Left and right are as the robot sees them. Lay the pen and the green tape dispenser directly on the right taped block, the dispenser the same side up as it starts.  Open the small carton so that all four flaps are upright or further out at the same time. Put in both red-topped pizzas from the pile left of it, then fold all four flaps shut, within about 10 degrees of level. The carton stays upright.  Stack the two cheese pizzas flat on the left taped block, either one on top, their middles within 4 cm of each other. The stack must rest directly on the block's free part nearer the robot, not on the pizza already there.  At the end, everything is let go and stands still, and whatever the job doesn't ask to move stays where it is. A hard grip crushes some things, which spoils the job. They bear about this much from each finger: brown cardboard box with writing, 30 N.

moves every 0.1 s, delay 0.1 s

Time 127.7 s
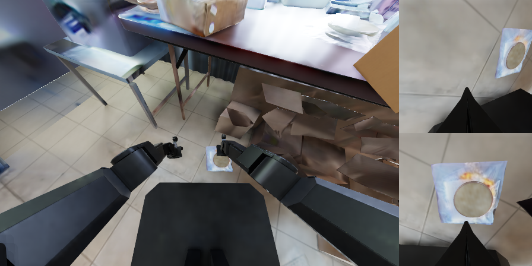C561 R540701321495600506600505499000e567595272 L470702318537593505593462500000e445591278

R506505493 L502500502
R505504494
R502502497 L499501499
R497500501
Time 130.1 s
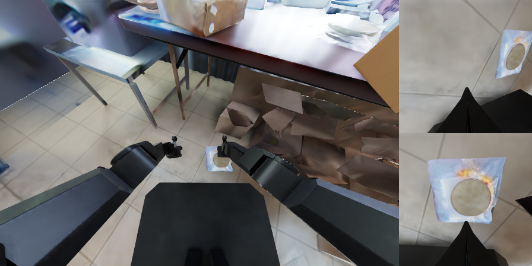C561 R544701320500600507600500505000e567597269 L469702318538593505593462501000e444591278

R492504494498506505500e482519471
R488506490497505505500e473518471
R493505490497503503500e467516472
R496507486496501503500e459515472
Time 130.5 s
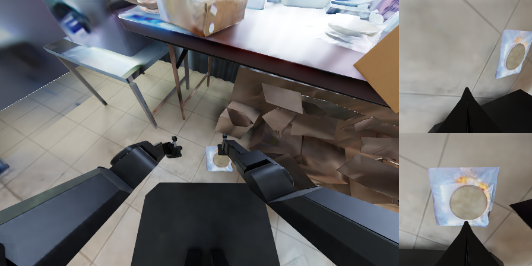C561 R544700324498599510600502501000e563601263 L469702318538593505593462501000e444591278

R494509482495501503500e477511480
R491510479494501504500e467511479
R490511478494501504500e486507488
R490510479494501504500e478507487
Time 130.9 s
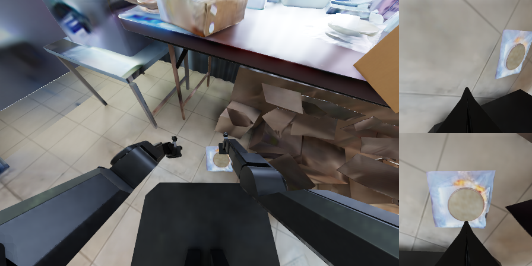C561 R544699324498599511600502500000e559602260 L469702318537593505593462501000e444591278

R494510481495499501500e495504494
R488509482495502505500e485504492
R498509483495494499500e499503496
R494509483495503505500e488504492
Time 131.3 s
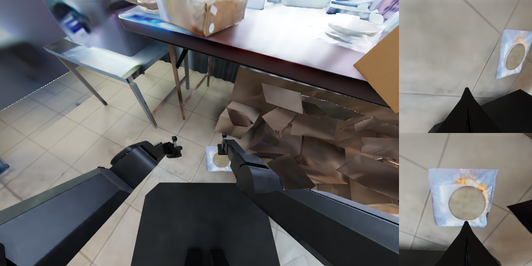C561 R542700323494599510600507495000e557603259 L469702318538593505593462501000e444591278

R502508485496494498500e501503496
R493506488496505505500e491503494
R505506491498491494500e502501499
R496504494498505503500e492502496
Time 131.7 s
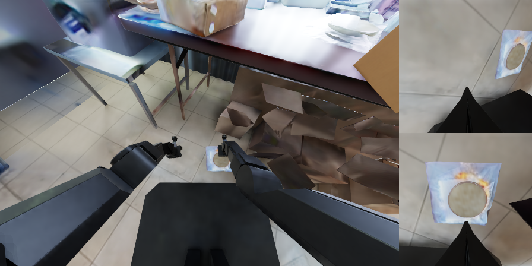C561 R540701320489599506599512490000e556603258 L469702318538593505593462500000e444591278

R509502497500489492500e504501501
R500501499499504502500e494502497
R513501502502489491500e505500502
R500500501500505502500e494502498
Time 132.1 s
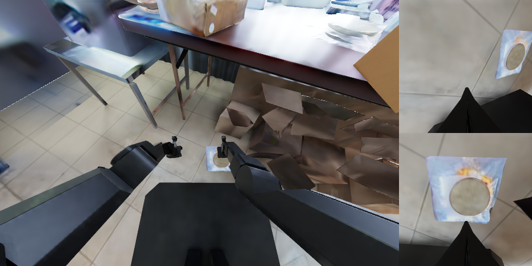C561 R539702319487599506598514488000e556604258 L469702318538593505593462500000e444591278

R512501501501487490500e504500503
R499500501500504502500e494501499
R512501501501488490500e505500503
R502500502500504501500e494501499
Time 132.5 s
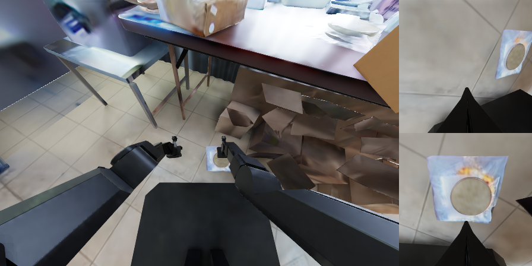C561 R540702318492600505600508496000e556604258 L469702318538593505593462500000e444591278

R513501501501489491500e505500503
R500500501500504502500e495501499
R512502500501488490500e505500503
R499502499499504501500e494501498
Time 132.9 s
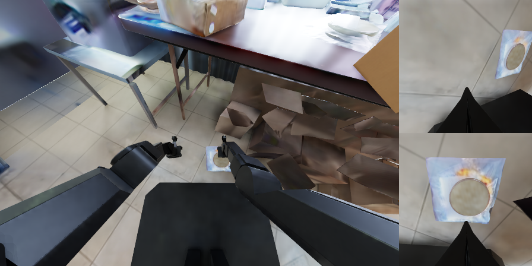C561 R541702319493600505600508496000e556604258 L469702318538593505593462500000e444591278

R510503497500489491500e504500502
R498501499499504503500e495501498
R511503498500488491500e505500502
R499503498499505502500e494502498
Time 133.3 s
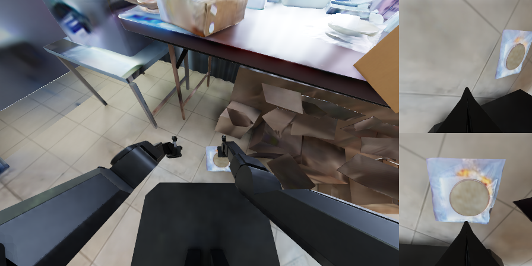C561 R541702319493600505600507497000e556603258 L469702318538593505593462500000e444591278

R510503498500489491500e505500502
R497502497499504503500e495502497
R510503498501488491500e506501501
R499501498500505502500e495502497
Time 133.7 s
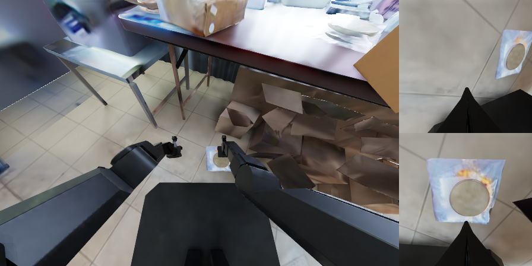C561 R541702319493600506600508497000e556603258 L469702318538593505593462500000e444591278

R511502498500489491500e505500502
R502502498499504501500e494502497
R511503499501490492500e505500502
R499501499500504502500e495502498
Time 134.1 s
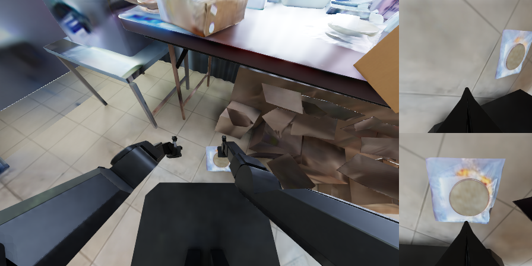C561 R540702319488599506599512490000e556603258 L469702318538593505593462500000e444591278

R510501499500489491500e505500502
R498501499499505503500e494502498
R510502500501490492500e505500502
R499501500500505502500e495502498
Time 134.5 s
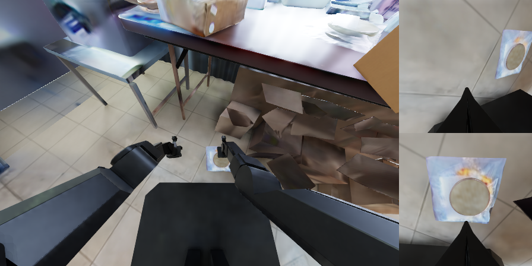C561 R541702319493600505600507497000e556604258 L469702318538593505593462500000e444591278

R510502500501488491500e505500503
R499501500499505503500e494501498
R510502499500490492500e505500503
R497501500500506503500e495501499
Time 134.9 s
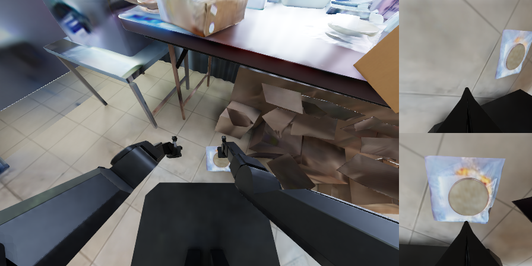C561 R541702319493600505600507497000e556604258 L469702318538593505593462500000e444591278

R509502500501488492500e505500503
R498502498499506503500e494502498
R510502498500490492500e505500502
R498501499500504503500e495502498
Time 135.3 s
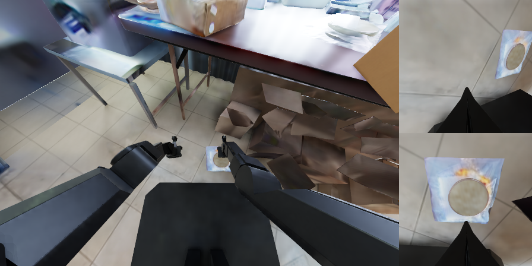C561 R539702319488599505599512490000e556604258 L469702318538593505593462500000e444591278

R510502499501489492500e505500502
R499501499499506502500e494501498
R511502499500489491500e504500503
R497502498499505503500e495502498
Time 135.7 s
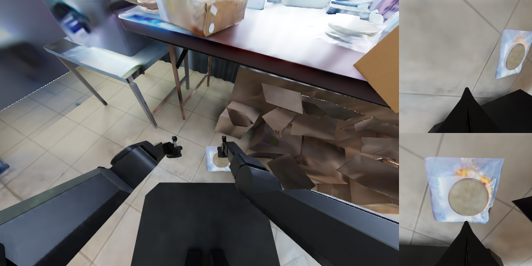C561 R540702319489599505599512491000e556603258 L469702318538593505593462500000e444591278

R510502499501490492500e506500502
R498501499500504502500e495502498
R510502499500489491500
R499502498499505503500
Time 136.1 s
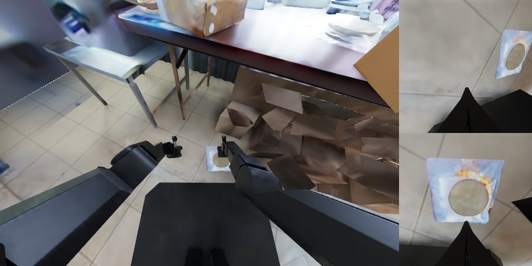C561 R543702318494600505600506496000e556604258 L469702318538593505593462500000e444591278

R499501501500496498500
R500500501500497498500
hold
hold
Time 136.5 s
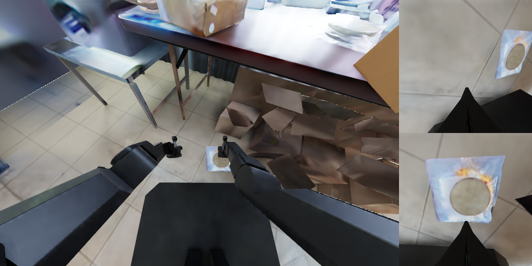C561 R543702318496600505600504499000e555604257 L469702318538593505593462500000e444591278

hold
hold
hold
hold
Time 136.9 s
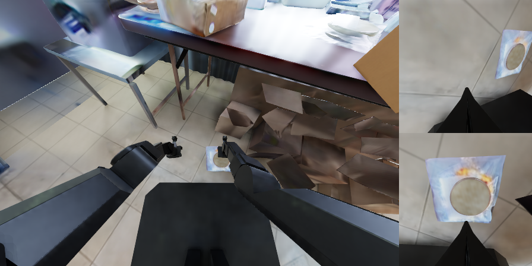C561 R542702318496600505600504499000e555604257 L469702318538593505593462500000e444591278

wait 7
R500501501e500501501
R499500504501500500500e501500502
R497498507502500501500e504500504
R495498508503499501500e506499505
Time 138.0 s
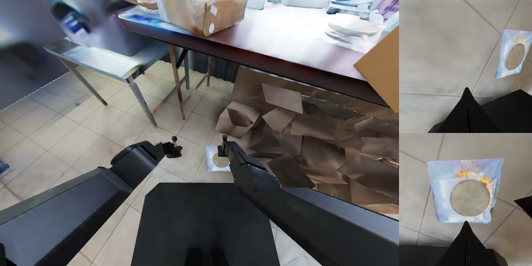C561 R541701320493600506600507498000e555603258 L469702318538593505593462500000e444591278

R500497510503498499500e508498506
R501496512503499499500e510497508
R504495514504499499500e512496511
R505496513504497499500e514495511
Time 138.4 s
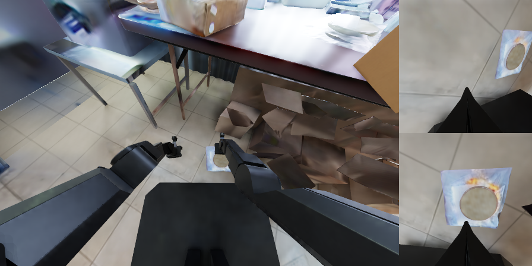C561 R536699324491599510600509499000e556602261 L469702318538593505593462500000e444591278

R505497511503497499500e514495511
R504496511503498499500e513494513
R503497509503498499500e512493514
R505500505502496498500e512493513
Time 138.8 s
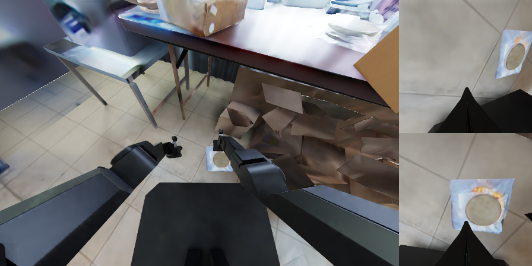C561 R532696329487598515599513501000e560599266 L469702318538593505593462500000e444591278

R507502502501496497500e511492514
R507501502500498498500e510491515
R510505497499497496500e509492513
R514508493498498496500e509493511
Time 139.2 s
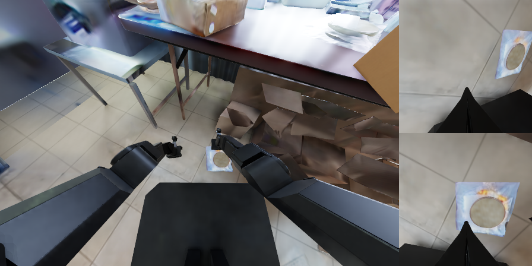C561 R529695330485598515599514503000e562596272 L469702318538593505593462500000e444591278

R516510490498499496500e509493511
R521510489498499495500e509493510
R524511488497498494500e508494509
R523510490498499495500e507494508
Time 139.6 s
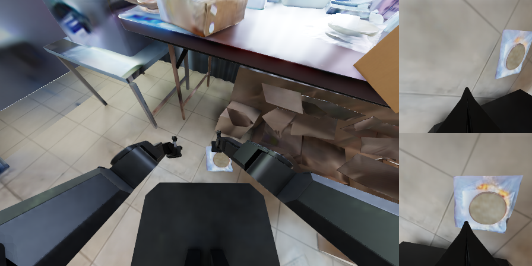C561 R531698326487599511599513502000e563593276 L469702318538593505593462500000e444591278

R520508491498500495500e504494508
R524509490497499494500e505496506
R525509490497499495500e506497504
R524508492498501495500e505497504
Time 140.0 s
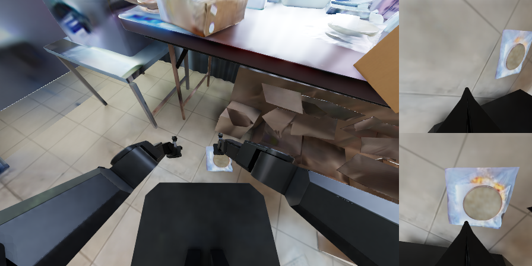C561 R534700322489599508599510502000e564591278 L469702318538593505593462500000e444591278

R524507493499500495500e505497504
R522506495499501496500e506498503
R520504498499499496500e505500501
R512502499e504500500
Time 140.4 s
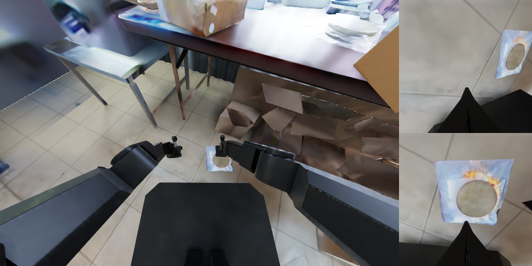C561 R538702320493600505600507501000e564590280 L469702318538593505593462500000e444591278

R511502500
R510502500
R510502500
R510503500
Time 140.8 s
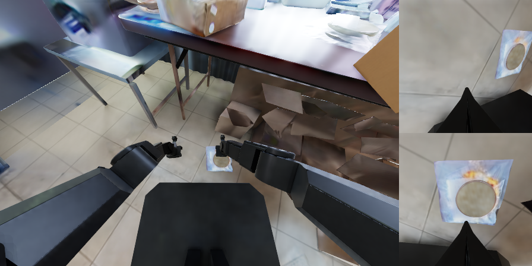C561 R539702320493600505600507501000e564590280 L469702318538593505593462500000e444591278

R509502500
R508502499
R504502500
R499501499
